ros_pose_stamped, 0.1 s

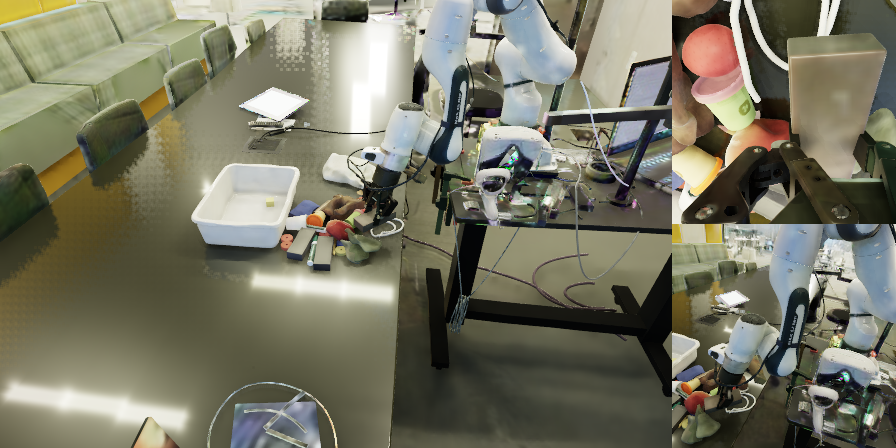R 438 336 83, 25 19 -95, -62 79 -1, 45. Camera 386 1437 833, 12 -81 -58, -99 -14 0
pose: {position: {x: 0.4381, y: 0.3364, z: 0.0827}, orientation: {x: -0.322, y: 0.933, z: 0.050, w: 0.153}}
gripper: {position: 0.0452}

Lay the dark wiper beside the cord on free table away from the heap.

pose: {position: {x: 0.4425, y: 0.3968, z: 0.1328}, orientation: {x: -0.359, y: 0.921, z: 0.057, w: 0.143}}
gripper: {position: 0.0059}
